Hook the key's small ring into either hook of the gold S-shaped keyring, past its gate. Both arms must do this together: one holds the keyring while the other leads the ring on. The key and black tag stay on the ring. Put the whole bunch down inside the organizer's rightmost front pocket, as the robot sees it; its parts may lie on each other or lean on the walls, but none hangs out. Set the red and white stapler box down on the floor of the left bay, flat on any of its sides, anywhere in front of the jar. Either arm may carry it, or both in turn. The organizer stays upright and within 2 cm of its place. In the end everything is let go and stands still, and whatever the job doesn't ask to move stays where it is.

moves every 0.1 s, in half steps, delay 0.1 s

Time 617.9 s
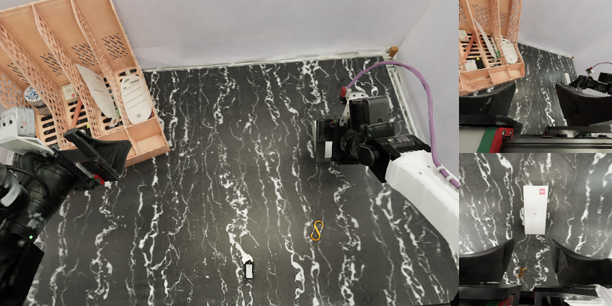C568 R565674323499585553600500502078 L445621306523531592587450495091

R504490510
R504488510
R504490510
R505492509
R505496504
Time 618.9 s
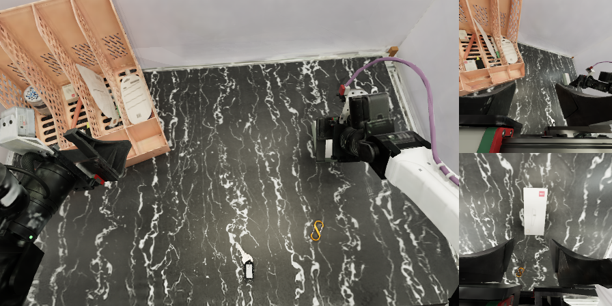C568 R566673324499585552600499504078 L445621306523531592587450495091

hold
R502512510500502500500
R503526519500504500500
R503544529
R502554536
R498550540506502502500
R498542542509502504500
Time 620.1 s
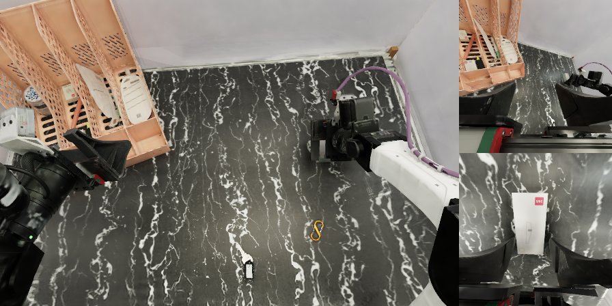C568 R567686329501587550600498502078 L445621306523531592587450495091

R495492513507500503460
R496494509506500502460
R495494507504500502460
R495496507504500502460
R495496507504500502460
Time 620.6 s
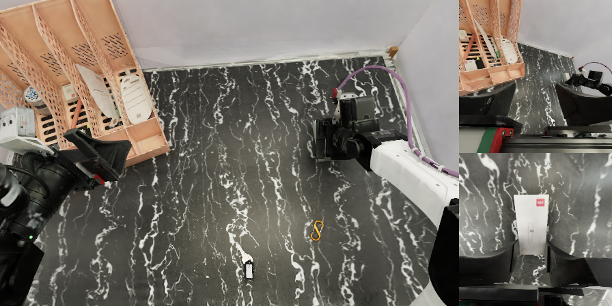C568 R567685330501586551600498502053 L445621306523531592587450495091

R496496505
R497496503
R496474490507494505490 L510504496497506501471
R496450474512490507490 L521506491496514500471
R478434458521482511490 L531510487491522501479
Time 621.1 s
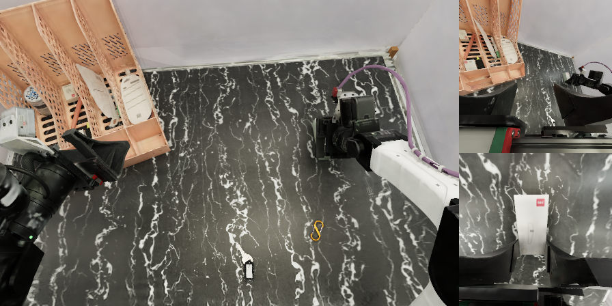C568 R567685330500585552600498502053 L445622306523532592587450495074

R462412452531474515490 L544512484490528502500
R457414469533476514490 L542508487492528503500
R438428477535472515490 L547500487495530502500
R420448473533470514490 L548490488497532503500
R417466465527470513490 L546482489499530502500
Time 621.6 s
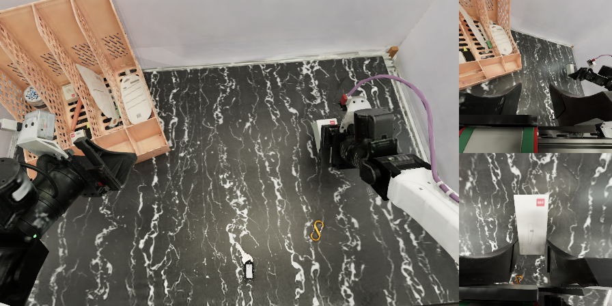C568 R563675323490577564599504510053 L449627303533540586586449490063

R411462463529468514490 L548480488499532502500
R411450469536470517490 L549484486497532501500
R420450473536472517490 L546484489497530501500
R413448470536472517490 L547488487497532501500
R409444473538472518490 L547488485497532501500
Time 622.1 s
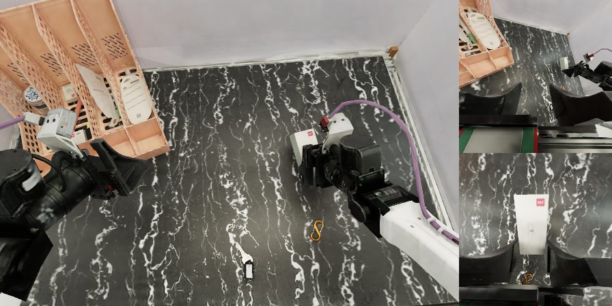C568 R549673315475567570596508527053 L456628301545544578584449481063

R416450474536474517490 L546486484497532501500
R413448470535472519490 L548486483497532501500
R413444470536474522490 L548486483497534501500
R421446471535476521490 L546486484498532499500
R414442467536474522490 L546488484498532499500
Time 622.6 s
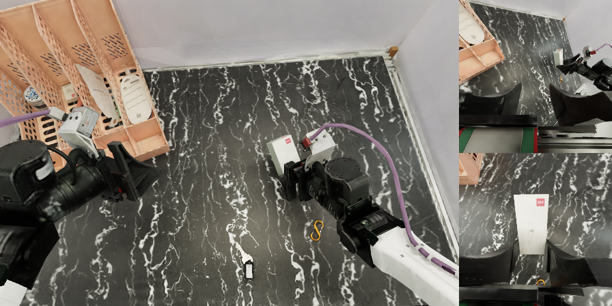C568 R535669309460554574590508543053 L462630298555548568581448472063

R412440466538474522490 L548488483496534498500
R420442469536476522490 L546486482498532499500
R419440466538476522490 L548486483498532499500
R418436468538476522490 L548488479496534498500
R426442469536478522490 L544488482498532499500
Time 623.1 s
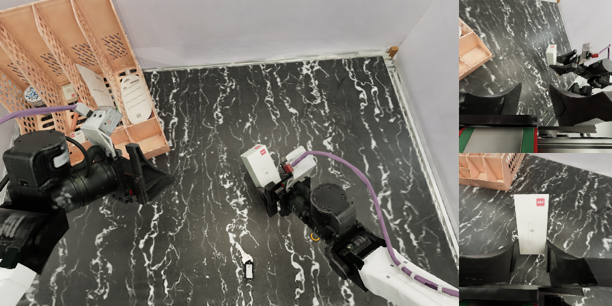C568 R520665302444538574581508558053 L468632296564552557576446464063

R426446469535478521490 L544488482496532498500
R438458472532482518490 L541488480496530498500
R444466473529484514490 L538486481499528497500
R452468476528486512490 L535486484499526497500
R469470485522492509490 L527484487502520496500
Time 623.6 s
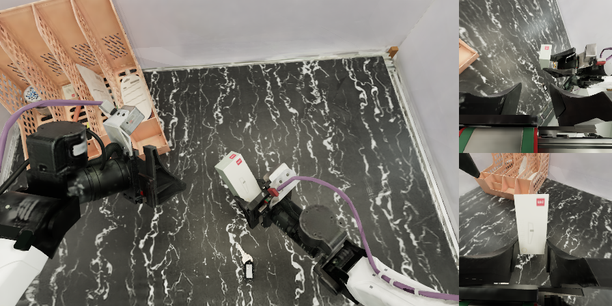C568 R506659296431521569572506569053 L474634294570555545571444457063

R475472487520494508490 L526480489502518496500
R479478487518494508490 L524480490502518496500
R480482485517494507490 L524480490502518496500
R481488483516494504490 L523480492502516496500
R483486484514494504490 L524482490502516496500
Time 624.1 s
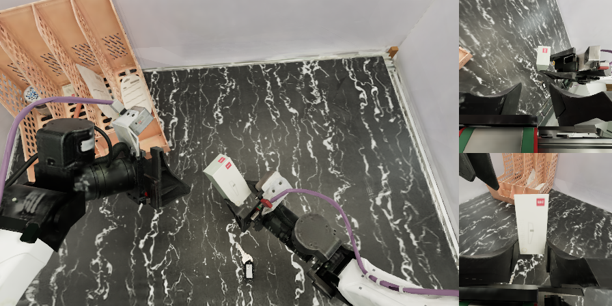C568 R501656294427513567568503573053 L476635293572556540569444455063

R482484486513494505490 L524480490502516496500
R482486486513494505490 L523480492502516494500
R486488488511496505490 L520480493502514494500
R489488489509496504490 L518480492504512495500
R495486491509498504490 L518478494504512495500
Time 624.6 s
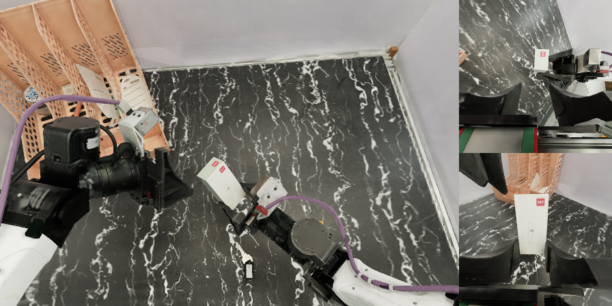C568 R498656292425509566566502575053 L477635292573557537568443454063

R498488495508498501490 L518478494504512495500
R498490495508498501490 L515478495504510495500
R499492493506498500490 L515478495504510495500
R498492495506498502490 L512480496504508495500
R500496494 L508488497503506497500
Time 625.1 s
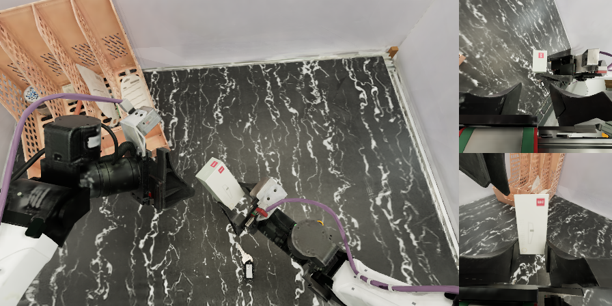C568 R498655292425507565566501575053 L479633292575556536566443451063

R502496496 L503496497
R501500498
hold
hold
hold
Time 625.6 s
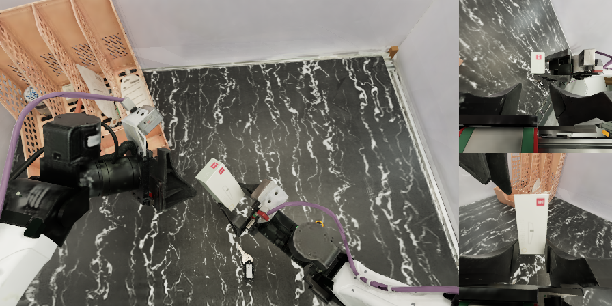C568 R498654292424505565565500576053 L479632291576555535564443449063

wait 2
L513504505
L526508511
L541514517
L547516528
L545518538504492500500
L542520544504490500500
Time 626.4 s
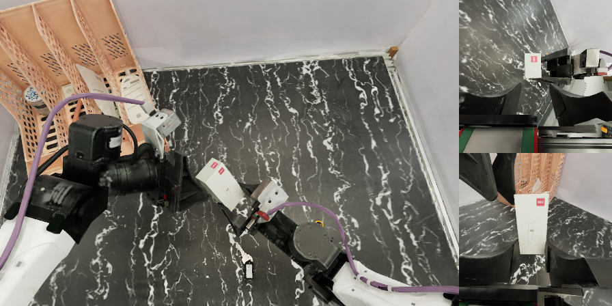C568 R498654292424505565565500576053 L486636290578556530562441448063

L538518544506490500500
L534516542506490500500
L521504537509490499500
L510494532509488499500
L501488529509488499500
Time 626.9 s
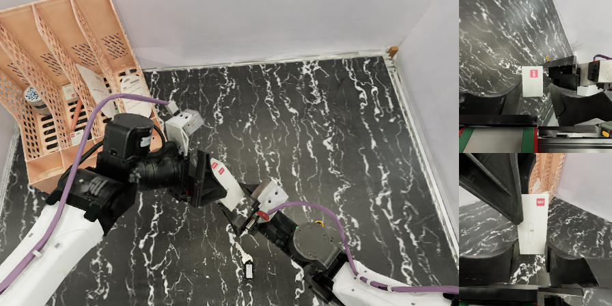C568 R498654292424506565565500576053 L493641294577556529562441448063

L498488525507490499500
L498490521507492499460
L498490521506492500460
L497490518504492500460
L502490510503496497466
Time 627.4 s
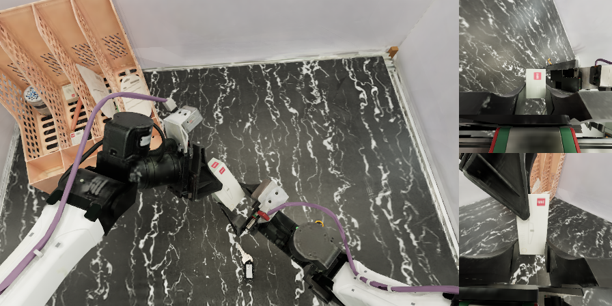C568 R498654292425505565565500576053 L493641296576556532564443449035

L502490510503496497466
L502490510503496497466
L502490510
L501490507
R498502499499500497518 L501490507
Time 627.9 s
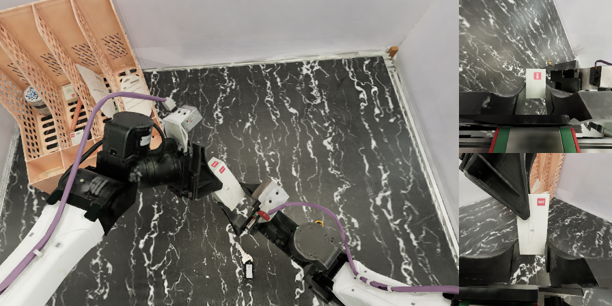C568 R498654292425505566566500575053 L493641296576556533565443450035

R498504499499500497518 L502492505
R499504497499500497517 L502492505
R499504497 L499496497
R499504497 L499500493
R499504497 L499500493
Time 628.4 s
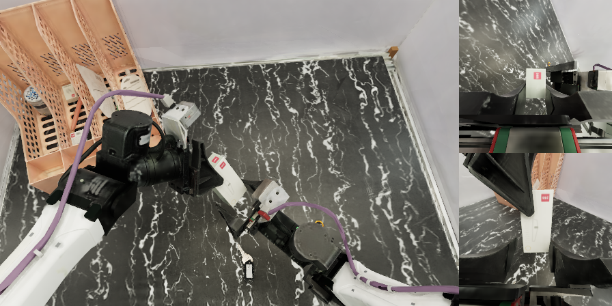C568 R498654292425505566566500575069 L493640298576555536565443450035

R498504499 L499500491
L499500493
L499500493
R519496486 L487486495500496504490
R538494470 L476474496501490509490
R549496455494504500470 L451466503503480514490
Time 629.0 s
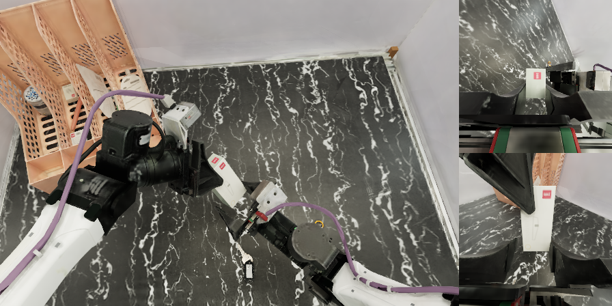C568 R499655291425507566566500575069 L493640298575555536565443450035

R552494448486506496470 L426462511503470519490
R536500454476510494478 L407470520504468521490
R530518460469514491500 L392482531504466521490
R528536475466516488500 L402500527500472520490
R526548480461520484500 L406514524497476518490
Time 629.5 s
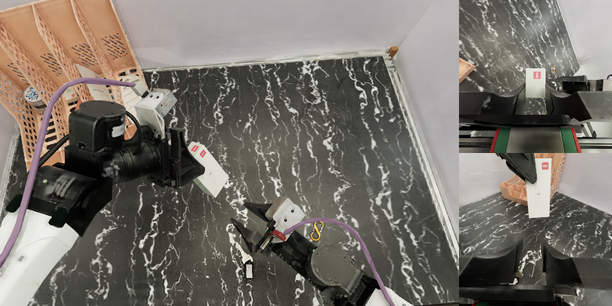C568 R504652281425513565566503575040 L482632302566559548576450458035

R524542484461522484500 L406514522497478518490
R517524485466522488500 L412510524498480516490
R514512486467522491500 L406510528499480517490
R516514487466524488500 L406514528497480518490
R516516487468524489500 L412520524496480516490
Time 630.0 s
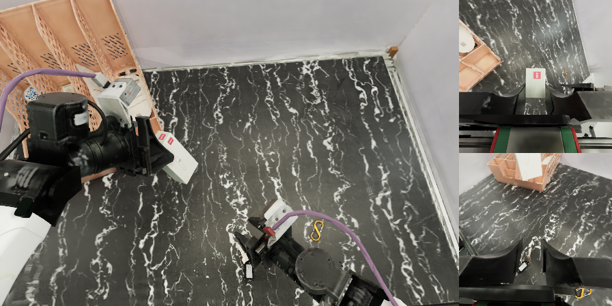C568 R506658275432534565571511569040 L467632307555562556584456467035

R517516485468524489500 L409526527493480517490
R520518484466524488500 L406534528491478516490
R519514486469524491500 L413534527491480516490
R517512485467524491500 L408532529493478517490
R516516483466524488500 L406530528493478517490
